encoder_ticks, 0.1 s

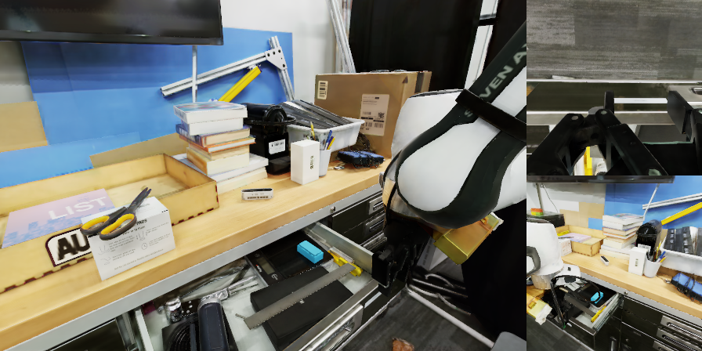R joints -11 -11 1 -166 -1 158 -12, 348 -59 -48, 1 0 -100, -5 100 0, 54. Camera 164 342 331, 78 -50 -38, -55 -83 -3
1928,1926,2056,163,2040,3840,1908,54

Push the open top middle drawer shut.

1931,1962,2042,142,2056,3906,1888,54
